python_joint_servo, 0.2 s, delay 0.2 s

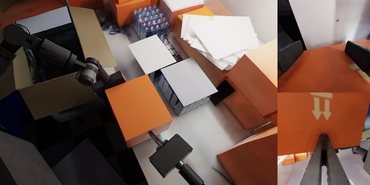R joints 132 -78 66 68 98 -71 -71, 444 -127 190, 9 98 -19, -100 9 0, 0. L joints -20 84 48 -80 -121 37 -122, 499 166 81, 19 -19 -96, 89 -38 25, 85. Camera 266 -227 958, 33 33 -89, 71 -70 0
right.servo_j([2.302, -1.360, 1.151, 1.194, 1.716, -1.232, -1.238])
right.gripper.move(0.000)
left.servo_j([-0.345, 1.469, 0.833, -1.392, -2.104, 0.654, -2.131])
left.gripper.move(0.085)

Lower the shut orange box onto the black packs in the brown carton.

right.servo_j([2.329, -1.355, 1.157, 1.202, 1.724, -1.240, -1.209])
left.servo_j([-0.367, 1.475, 0.796, -1.371, -2.115, 0.703, -2.085])
left.gripper.move(0.086)
